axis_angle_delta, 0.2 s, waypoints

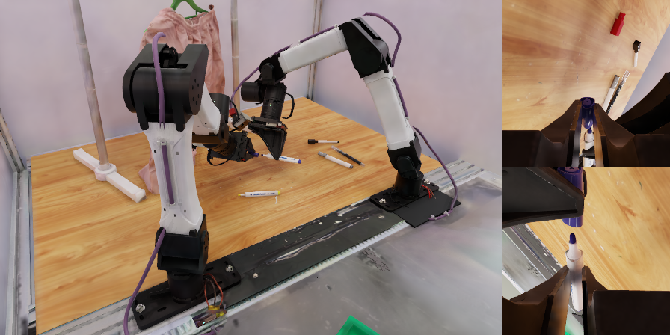R 243 -50 81, -37 47 -80, 52 -61 -60, 12. L 292 5 77, 51 -60 -62, 40 -47 79, 11. Camera -422 409 532, 74 -43 -52, -50 -86 0

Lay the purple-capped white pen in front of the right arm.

right position: -0.2 -0.1 -0.3; rotation: -0.59 0.81 -0.04 1.0; gripper: 0.0
left position: -0.1 -0.1 0.1; rotation: -0.76 -0.14 -0.63 0.6; gripper: 0.0
